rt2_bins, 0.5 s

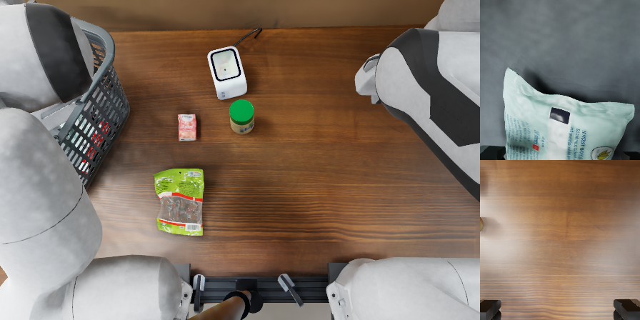R 335 -257 338, 0 2 -100, -2 -100 -2, 78. L 423 474 62, -36 -7 -93, 65 -73 -20, 77. Camera 26 26 902, 32 2 -95, 0 -100 -2

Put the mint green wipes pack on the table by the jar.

0 128 128 128 128 128 128 0 122 134 127 122 123 128 0
